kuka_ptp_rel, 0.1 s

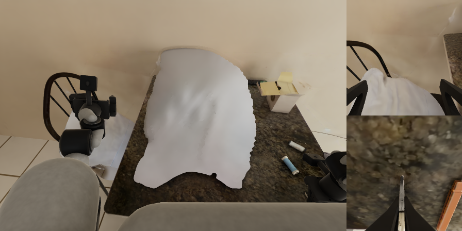R joints -74 76 -113 -103 110 32 19, 233 -342 26, -6 2 -100, -9 -100 -1, 6. L joints 24 19 21 -143 10 40 -6, 537 327 172, 96 13 -23, 9 -98 -17, 89. Torso joints 680. Base. Camera 65 62 560, 70 0 -71, 0 -100 0

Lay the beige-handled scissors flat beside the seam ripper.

R: PTP_REL {A1 -2.39, A2 -1.75, A3 -1.80, A4 0.62, A5 2.45, A6 -1.65, A7 0.00}
R: GRIP(0.0)
